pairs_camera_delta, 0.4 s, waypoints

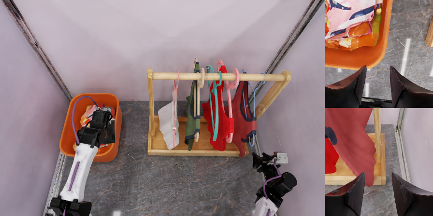R 468 223 1006, -1 -77 64, 100 1 4, 45. L -260 144 986, -8 4 100, 100 -4 8, 39. Camera 1178, 1 -52 -85

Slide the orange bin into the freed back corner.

R: position x=+0 y=+0 z=+0 rotation rx=-0.1 ry=-0.1 rz=+0.1 grip=+1 | L: position x=-1 y=+9 z=+3 rotation rx=-2.1 ry=-1.0 rz=-0.7 grip=+1
